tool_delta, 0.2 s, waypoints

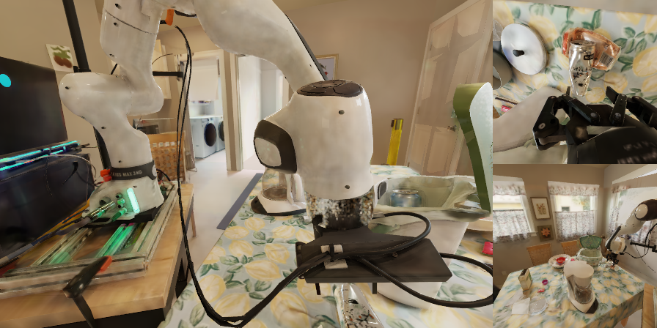R 159 314 278, 19 98 11, -97 17 17, 85. Camera 407, -1 27 96, 100 4 0

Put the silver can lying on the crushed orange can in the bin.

R502488507503498500501
